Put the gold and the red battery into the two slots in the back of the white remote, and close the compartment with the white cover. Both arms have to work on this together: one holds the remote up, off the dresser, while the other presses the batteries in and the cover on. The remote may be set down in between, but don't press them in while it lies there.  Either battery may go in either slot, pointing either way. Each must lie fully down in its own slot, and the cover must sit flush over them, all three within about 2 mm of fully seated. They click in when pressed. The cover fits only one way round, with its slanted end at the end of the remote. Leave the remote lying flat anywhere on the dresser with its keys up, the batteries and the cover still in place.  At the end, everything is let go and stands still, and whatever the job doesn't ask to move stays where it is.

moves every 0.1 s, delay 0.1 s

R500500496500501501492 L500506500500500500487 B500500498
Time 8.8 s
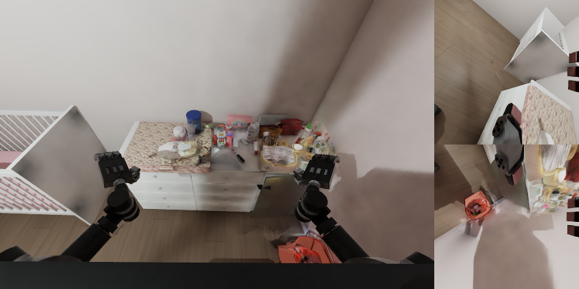C547 R622703371489565575599502513117e616656253 L372702372518564575598495481122e374656255 E500548

R500500493499503501492 L500512501500500500487
R499500491499503501500 L500513501
R498500492500503502500 L499513500
R499501492499503502500 L499513500
R499500492499503502500 L500513501
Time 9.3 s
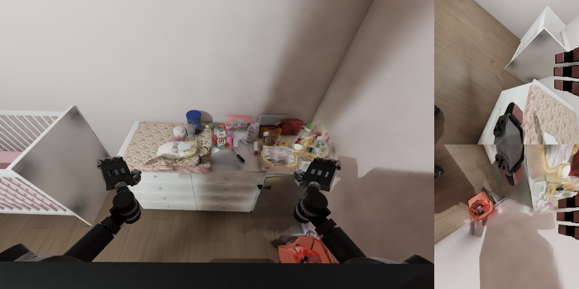C547 R622703368491566575600504509109e615657252 L372708372518564575598495481109e375656256 E500548

R499500492500503502500 L500513501
R499500493500502501500 L499511500
R499500492499503501492 L499511500500500500492
R499500492499503502492 L500513501500500500492
R498500492499503502500 L500513501
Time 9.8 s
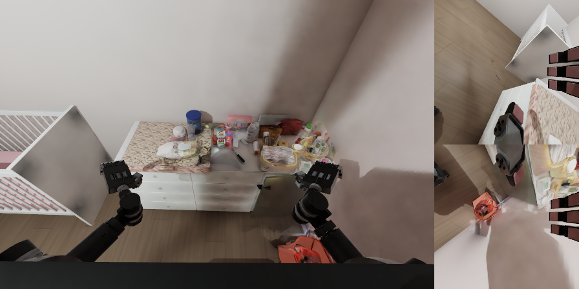C547 R621703363493567574600507503101e613657250 L372716372518564575598494481101e377656258 E500548

R499500491499503502500 L500513501
R499500492500503502500 L500513500
R499500492500503501500 L499513500
R498500492499503502500 L499513501
R499500493499503502500 L500511501
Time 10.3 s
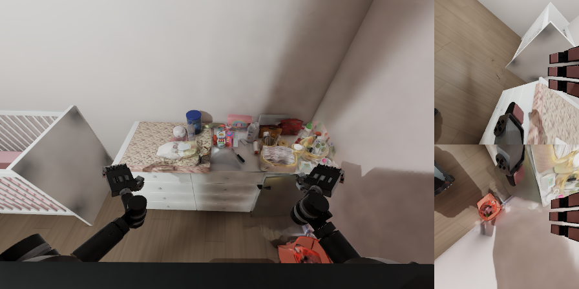C547 R621703359495567574599510497101e611658249 L371723372518564575598494481101e380655261 E500548

R499500493500502501493 L500511501500500501493
R499500492499502501493 L500512501500500500493
R499500491499503502500 L500513501
R499500492500503502500 L499513501
R499500492499503502500 L500512501
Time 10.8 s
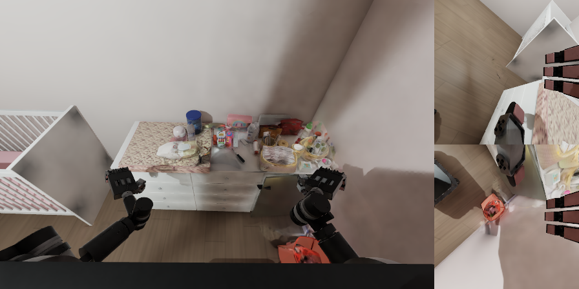C547 R620703354497569573599513491094e609658247 L371730373518564575598494481094e387653265 E500548

R499500492499503502500 L500512501
R499500492500503501500 L500513501
R500500492500503501500 L500511501
R499500493499503502492 L502510502500500501492
R499500492499503502492 L501510502500500502493
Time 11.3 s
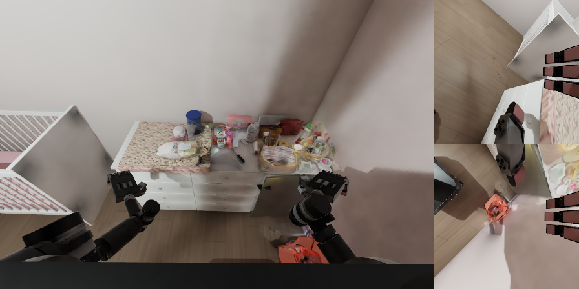C547 R620703350499569572598516486094e607658245 L371737372519564575598493481094e399649272 E500548

R499502492500503502500 L499515500
R499502492500503502500 L499515501
R499502492499503502500 L500515501
R499502492499503501500 L500515501
R498502493500503502500 L499515500
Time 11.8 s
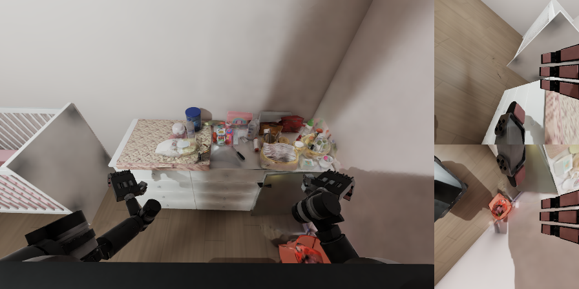C547 R623695346501571570596519480085e609659245 L374737373517564575598495481086e404649273 E500548

R499502493500503502500 L499514500
R499501493500503501493 L500513501500500500492
R499501492499503501493 L500514501500500500492
R499502492499503502500 L499515501
R499502493500503502500 L499515501
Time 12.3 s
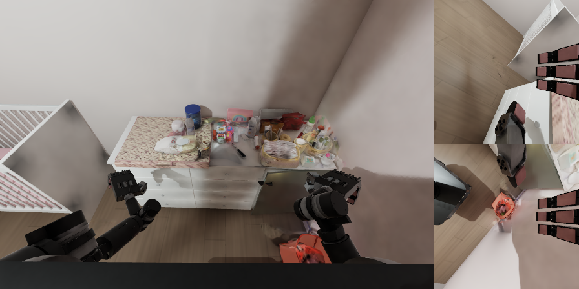C546 R626684344504572569594521473078e610654248 L378732377518564575598495481078e407645277 E500548

R499502492500503502500 L499515500
R499502492500503502500 L500515500
R499501492500503502500 L500515501
R499501493500502502500 L499513501
R499502494499502501492 L499513500500500500493
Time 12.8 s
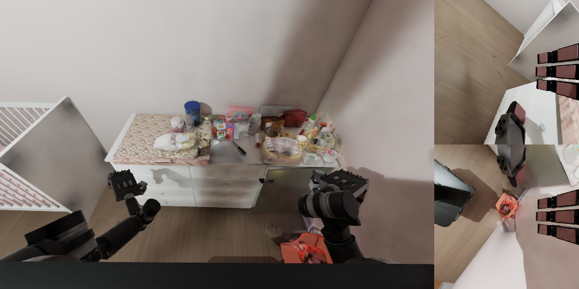C547 R625680336505573568592524468078e607658245 L378737375518564575598495480078e406649274 E500548

R499501493499503501492 L500514500500500500493
R498501493500503502500 L500515501
R499502492500503502500 L499515501
R499502492500504502500 L499515501
R499501492500503502500 L499515501e504512501
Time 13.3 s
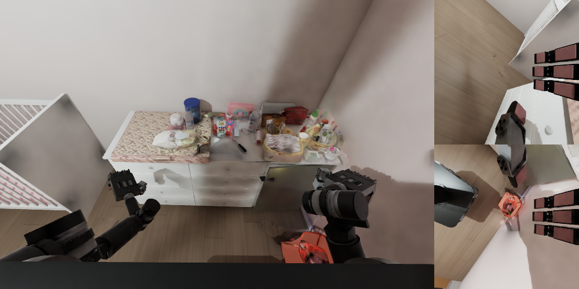C547 R623675335506574567589526463069e601658251 L375738378518564575598495481070e404650278 E500548

R499501493500503502500 L499515500e504512501
R499502493499503501500 L500513500
R499501494499502501493 L500512501500500500492
R499501495500502502493 L500511501500500500492
R499502495500502501500 L500511500
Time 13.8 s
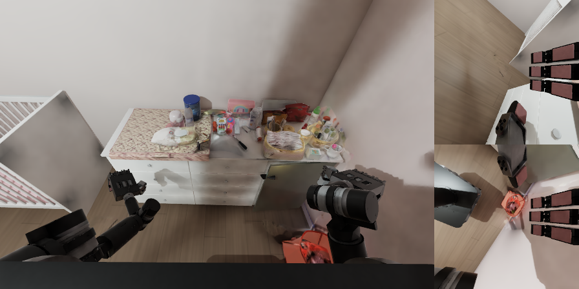C547 R620666332508575565586528458061e596656254 L373736380518564575598495480061e403648280 E500548

R500501495500502501500 L500510500
R499501496 L500508500
R499501497500502501500 L500507500
R500500496 L500506501
R500501497 L500507501
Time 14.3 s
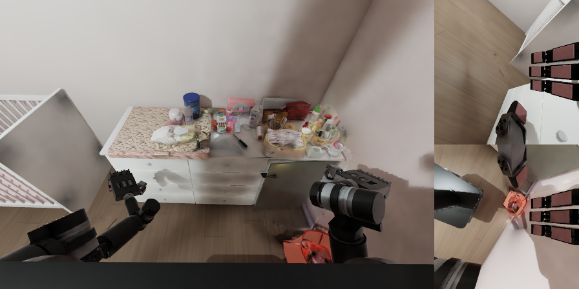C546 R622658331509576565584529454062e595651257 L376732382519564574598495480061e405644282 E500548

R500501497500502501500 L500505501
R500501498 L500506500
R500500498 L500504501
R500501498 L500505501
R500501498500501500500 L500504501
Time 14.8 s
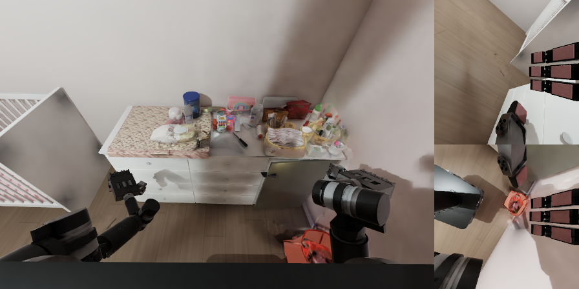C547 R623658327508576564584530454062e596652256 L376735377518564575598495481061e406646277 E500548

R500501499e493499498 L500504500
R500500499e493501499 L500502500
R499501498499501501500 L500503501
R500501498 L500503501
R500501499 L500503500
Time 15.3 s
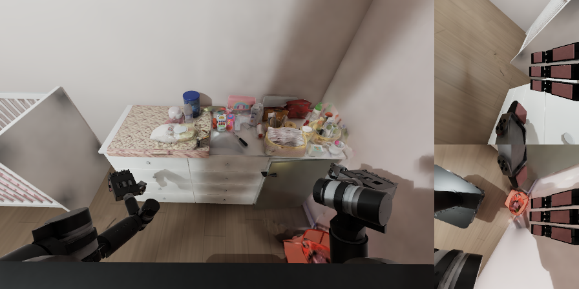C546 R620653330509577564583530453062e591648260 L372731380517564575598495482061e403642280 E500548

L500503500
R500500499 L500503500
R500501499500501501500 L500503500
R500501498 L500503501
L500503501
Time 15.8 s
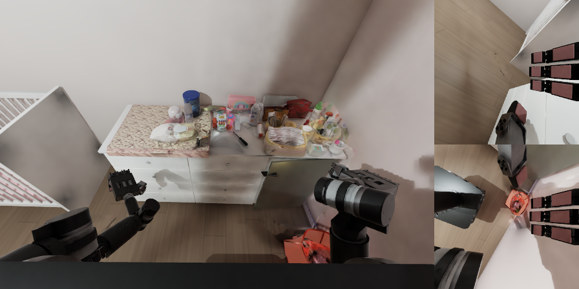C546 R620652329508577564582530452062e590647260 L372731380517564575598495482061e403642280 E500548

R500501499 L500503500
R500500499500501500500 L500503500
hold
hold
hold
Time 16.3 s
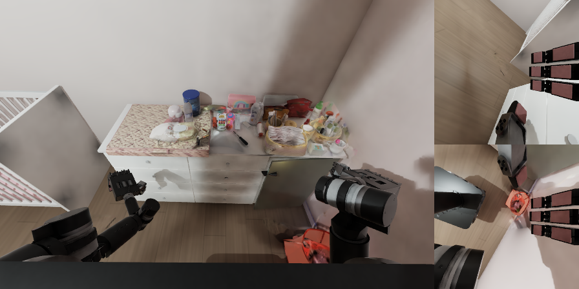C547 R621657325509577563582531451062e590653258 L374737378518564575598495481061e403649279 E500548

hold
L500501500e500501500
L501504500501499496500e498501501
L502508501502498492500e496501501
L503510501502497489500e494501502
L505512502504496486500e491501502
L505513503505495482500e490501502
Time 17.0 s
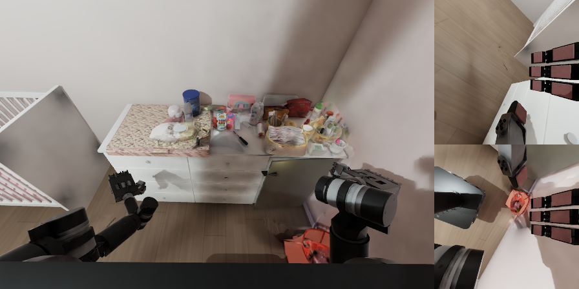C547 R621657325509577563582531451062e590653258 L376740379524558578597481484061e401649279 E500548

L507512505506495480500e486502502
L507512505507493477500e486501502
L508509507508492475500e485501503
L508505510509490473500e483500503
L508500513510489471500e483500504
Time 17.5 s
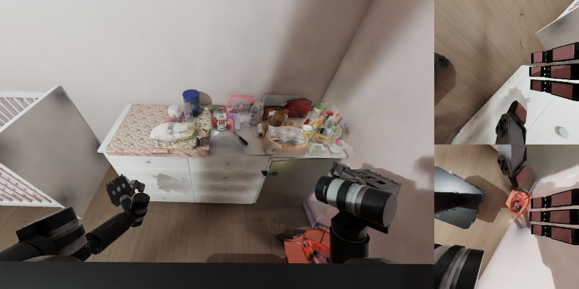C547 R621657325509577563582531451062e590653258 L381746382534532588581442490061e394649280 E500548

L507494517513488470500e482500503
L503490517514486468500e481499503
L502482521514486468500e479499501
L496477522515484467500e478499501
L491471523516483466500e478498501
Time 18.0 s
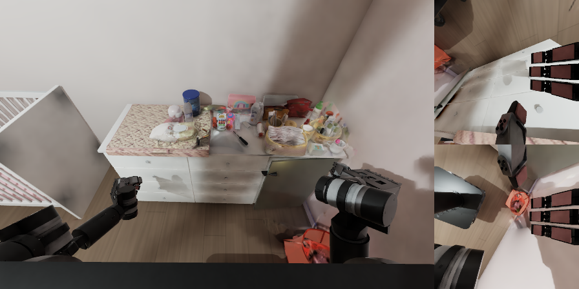C547 R621657325509577563582531451062e590653258 L384739393515489598534407485061e383648282 E500548

L486466523517482465500e477498500
L480463522518481465500e477497501
L475461521518481466500e477496501
L471458519518481465500e477496499
L467458516518481465500e477496498
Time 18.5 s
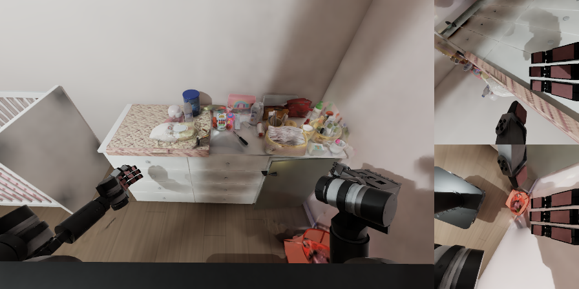C547 R621657325509577563582531451062e590653258 L374718405461463584478414453061e371647282 E500548

L462459513518481466500e478496498
L462460510517482467500e478495498
L461462507516482467500e479495498
L461464505516483468500e480494498
L463467503516484470500e481494498
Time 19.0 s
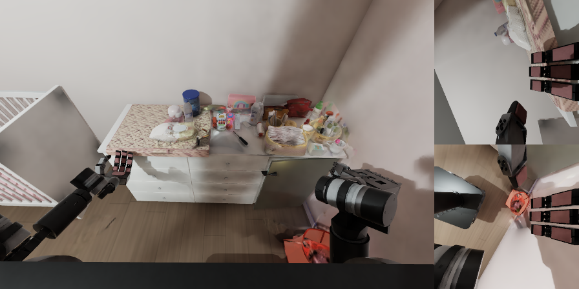C547 R621657325509577563582531451062e590653258 L356697411418481553459456420061e360644281 E500548

L466470501515485471500e482494498
L469472500514487472500e483494497
L472475500514488474500e484495496
L475478499512489475500e486495497
L480480500511492478500e486495497
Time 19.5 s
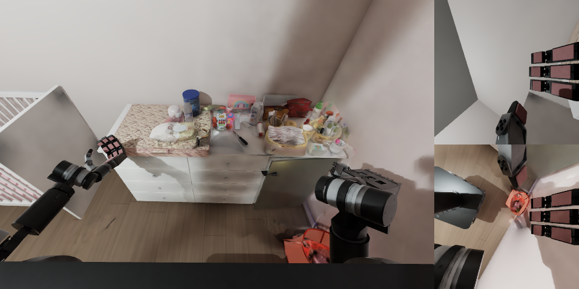C547 R621657325509577563582531451062e590653258 L336680411407526526475506403061e350640279 E500548

L482482499510492480500e488495497
L486485499508494483500e490496497
L490487500507495486500e492497498
L492490500505496489500e494497499
L495493500504498493500e495498498
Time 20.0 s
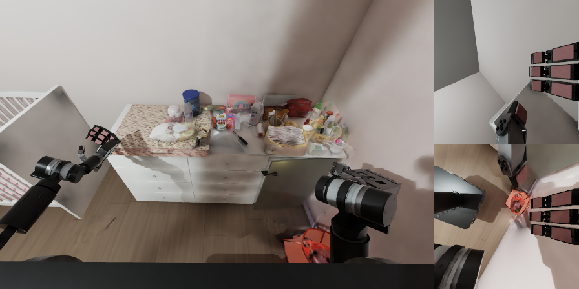C547 R621657325509577563582531451062e590653258 L328672411418553521494528404061e344638278 E500548

L496496499502499496500e497499499
L498499500e499500500
hold
hold
hold
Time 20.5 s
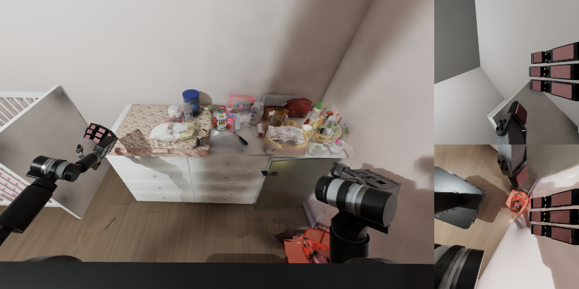C547 R621657325509577563582531451062e590653258 L327670411420557521497531405061e343638277 E500548

hold
L509499502501501499500e504503500
L533497508504505496500e510506500
L564493513507510492500e518511500
L591485514510514488500e527515499
L609474510514516484500e535518497
L616461502517515480500e543520494
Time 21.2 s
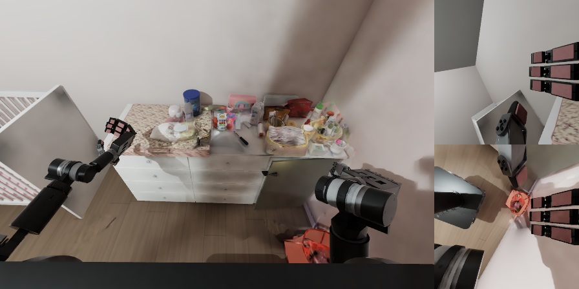C547 R621657325509577563582531451062e590653258 L360663416435563543485545412061e353643277 E500548

L613447491519512477500e550520492
L599436480521508473500e555519487
L575431471520502471500e560517483
L547437464516496468500e564514478
L521451460512491466500e563509475
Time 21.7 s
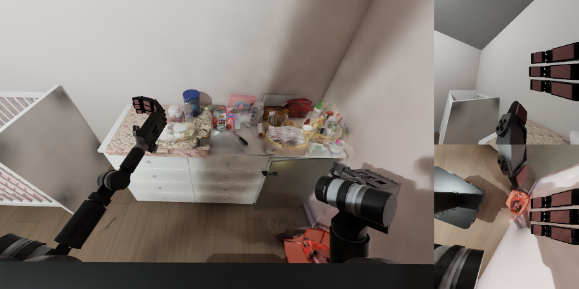C547 R621657325509577563582531451062e590653258 L411629407473560575506579439061e382652270 E500548

L497469456507485467500e563504472
L483493454500482467500e562499470
L479516454493481468500e560494470
L481534453488482471500e555489470
L487546452485485473500e549487471
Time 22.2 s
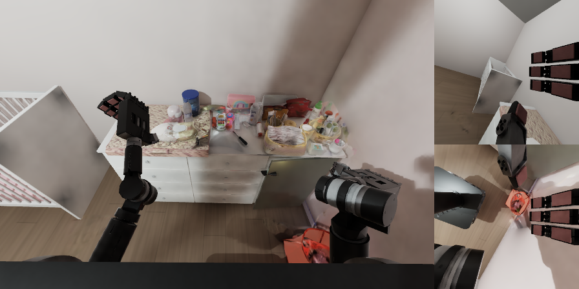C547 R621657325509577563582531451062e590653258 L404622382487570570568558455061e415652255 E500548

L495550452483488476500e542485473
L502548456482491480500e536484478
L508541463485494484500e528486483
L509529472489496489500e519489487
L506517483493498494500e511493493
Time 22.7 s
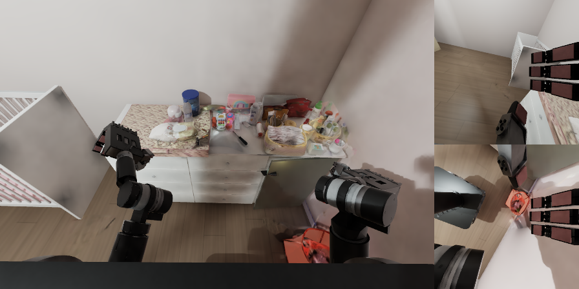C547 R621657325509577563582531451062e590653258 L403646358506590544590514459061e435644243 E500548

L503506494498499498500e504498498
hold
hold
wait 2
L498500500e501500500
L493500501e503498500
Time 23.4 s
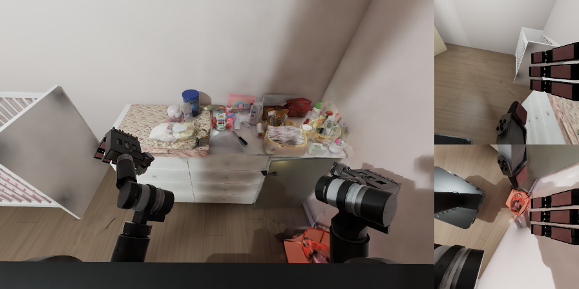C547 R621657325509577563582531451062e590653258 L404649355508591540591509460061e437643241 E500548

L493501501e503498499
L497501499e501500500
hold
hold
hold
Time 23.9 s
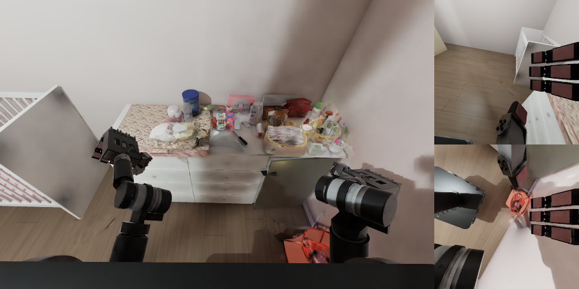C547 R621657325509577563582531451062e590653258 L402649355508591540591509460061e438642241 E500548

hold
L502500500e500500500
L505501499e501500500
L505501499e500500499
L502500499e500500500
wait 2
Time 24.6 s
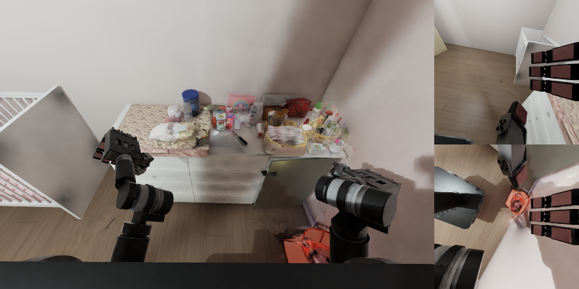C547 R621657325509577563582531451062e590653258 L403649355508591540591509461061e438642241 E500548

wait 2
L498503500499500500500e499501501
L492508498497499503500e498502501
L485514495494497507500e496503502
L477521492491495511500e493504503
L471524490489494514500e491506504
L465527487487494517500e489506505
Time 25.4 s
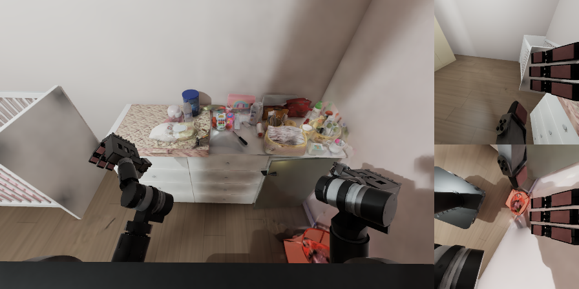C547 R621657325509577563582531451062e590653258 L396656352494595530592517464061e436644242 E500548

L461527485485494520500e487507505
L458527483483494522500e486508507
L457525482482494523500e484508508
L457522481481494525500e482508508
L459520482480496526500e481508509
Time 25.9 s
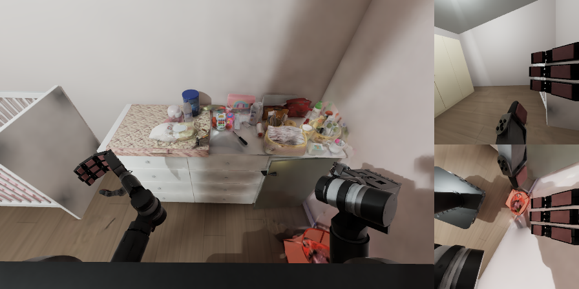C547 R621657325509577563582531451062e590653258 L373670343453588497583543465061e428647245 E500548

L463518484479497527500e480508508
L467517486479499527500e478508509
L471517490479501525500e477508508
L476519492479503524500e476507509
L482521495480506523500e476506508
